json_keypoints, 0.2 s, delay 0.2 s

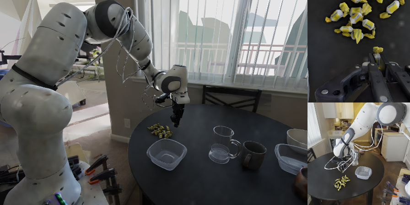R 634 121 76, 1 1 -100, 93 38 2, 13. Camera 46 -496 584, 52 76 -40, 82 -57 0
{"arm": {"points": [632.3, 119.2, 196.3, 618.4, 114.5, 76.0, 649.0, 127.0, 76.5]}}

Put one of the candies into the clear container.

{"arm": {"points": [621.4, 115.6, 206.6, 611.2, 112.2, 86.7, 630.0, 120.1, 86.6]}}
